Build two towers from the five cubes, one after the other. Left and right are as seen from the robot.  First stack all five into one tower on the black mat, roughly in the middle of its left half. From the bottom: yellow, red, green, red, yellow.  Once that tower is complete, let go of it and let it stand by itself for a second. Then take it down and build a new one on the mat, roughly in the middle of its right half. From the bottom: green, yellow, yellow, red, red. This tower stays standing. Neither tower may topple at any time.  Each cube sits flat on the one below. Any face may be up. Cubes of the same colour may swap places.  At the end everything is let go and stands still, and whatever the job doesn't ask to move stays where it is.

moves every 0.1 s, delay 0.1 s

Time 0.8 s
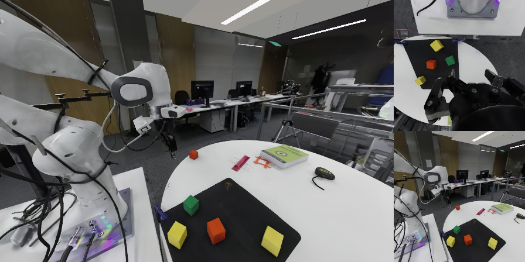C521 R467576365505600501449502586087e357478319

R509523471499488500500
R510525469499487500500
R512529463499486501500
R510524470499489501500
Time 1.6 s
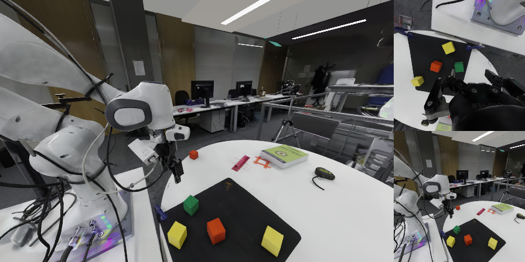C521 R470590346504600500431502573087e363475317

R509525476500488501500
R510527472499487501500
R511532465498485501500
R510526470498489501500
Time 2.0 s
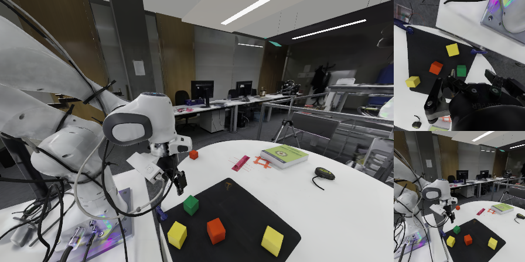C521 R472597340503600502424501565087e370473315

R510527467498489501500
R512527466497489501500
R512528464497489501500
R511526466497489501500e551487506
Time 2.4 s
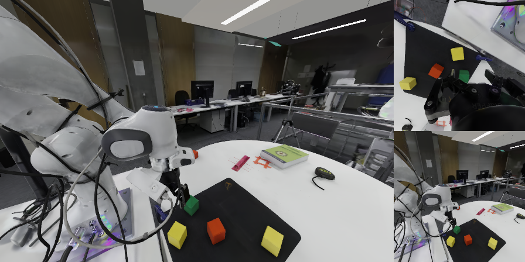C521 R473605333502600503418500557087e379469317

R510519474497492501500e540491503
R510517480497493501500
R510515484497494500500
R509514485497494500500
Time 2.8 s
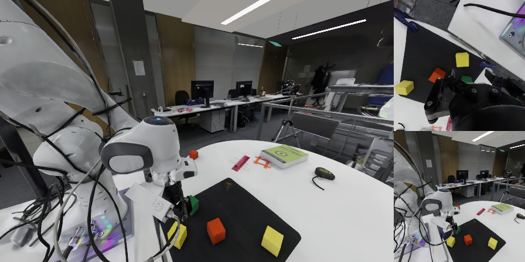C521 R474611327500600502414499552087e389466318

R508514485498495500500
R508512486498495500500
R508511487498496499500
R508510489498496499500
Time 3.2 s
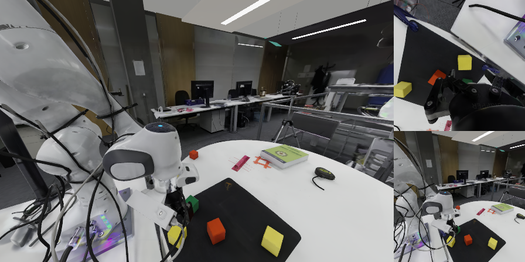C521 R474614324500600501412499548087e396465319

R507510490499496499500
R507508491499497500500
R507505492
R507503494
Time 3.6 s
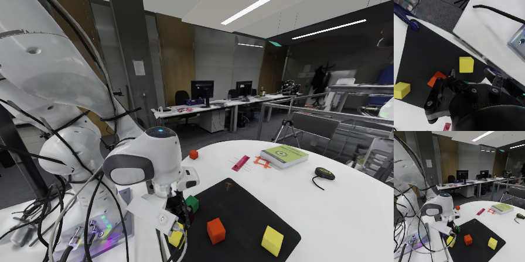C521 R474617322500600501411499546087e400464320

R507502495
R506501496
R506501496
R505500497
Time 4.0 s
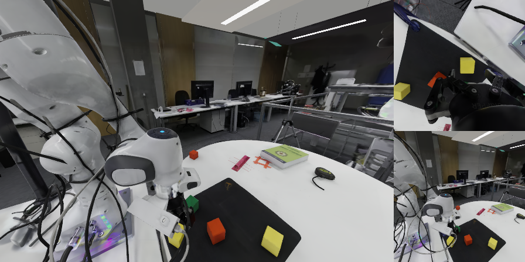C521 R475617322499600500411499546087e402464321

R503500498
hold
hold
hold
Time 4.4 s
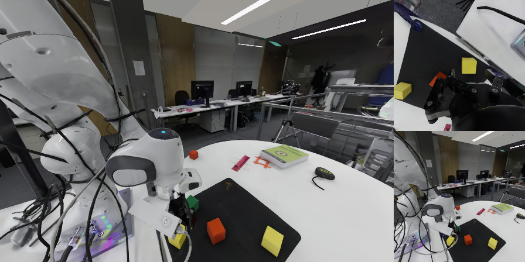C521 R476617321500600500411500545087e404464322

hold
hold
R502511501500500500487
R503522502500499500487
R501527501499499500489
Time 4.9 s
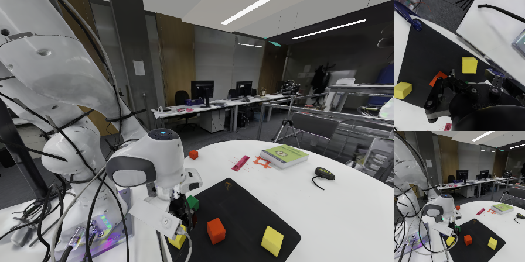C521 R477618322501600502411500546080e406464323

R498528497497498501500
R497529493495498501500
R496529492495498501500e564516580
R496530493496498501500e560519569
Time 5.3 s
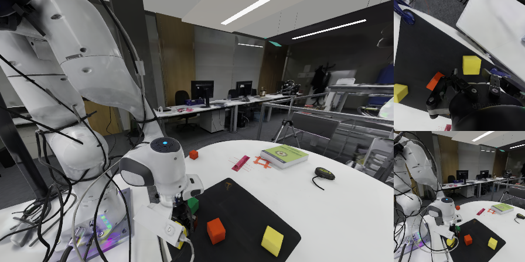C521 R478624323502600503411500546074e419464333

R494532497497498502500e558522556
R492530500498498503491e550521541
R500500500500500500490
R500500500500500500493
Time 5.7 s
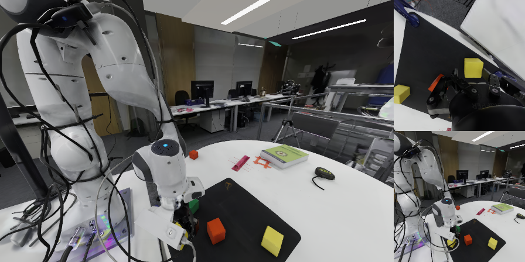C521 R480626321503600500411503545069e426466343

hold
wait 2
R499500502
R499500502
R499503502501500501517
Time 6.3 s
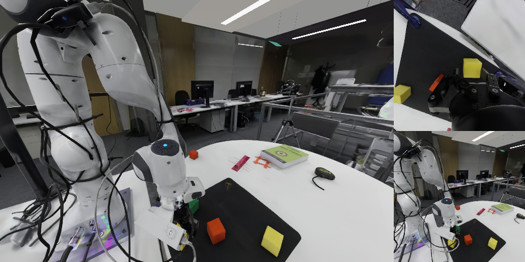C521 R480626320504600500411503546065e426466344

R498505502501500501517
R498509501500500502515
R498512499500499502505
R498514498500499503500
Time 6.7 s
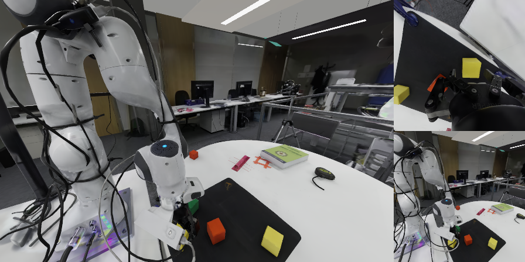C521 R479627321503600500411503545083e427466345

R498516498500499504500
R499515498500499504500
R500514500501500503500
R501511501502500502483
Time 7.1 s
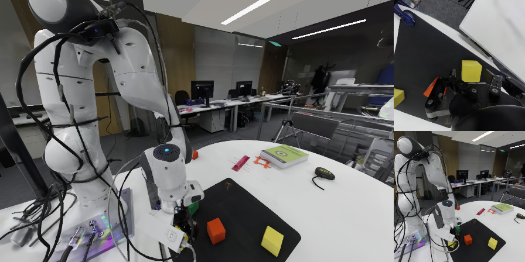C521 R478631320501600498410502544082e433469349

R501508502503500502483
R502504502503501501474
R502502503503501501484
R502500504503501501473
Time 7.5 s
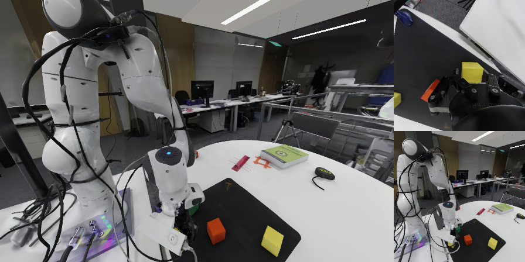C521 R478633320500600498410501543063e436470351

R501500504503501501479
R502499502502501500460
R501499502502501500460
R502492503502501500460
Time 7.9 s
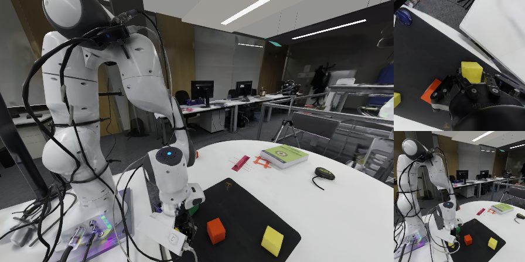C521 R478633320500600498410500544051e436470351

R502485503502501500460
R502481505
R500479510504502500490e464483478
R497481516505503500490
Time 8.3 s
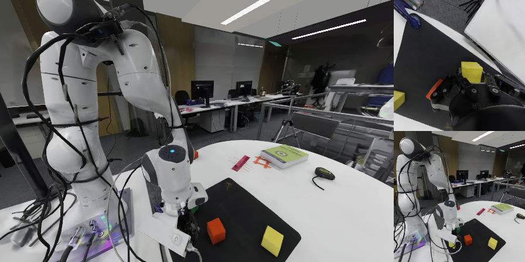C521 R480630317499600496409501542051e433469350

R496484519505504500490
R494489520505504500490
R493493520506504500490
R493497520506504501490
